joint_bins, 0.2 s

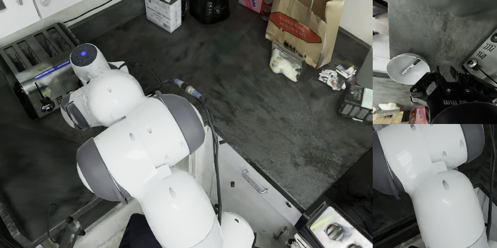R joints 70 19 -26 -120 -4 153 61, 482 435 122, 29 7 -95, 21 97 13, 40. Camera -195 -4 1112, 54 15 -83, 26 -97 0

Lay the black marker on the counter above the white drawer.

126 126 122 128 134 116 142 116
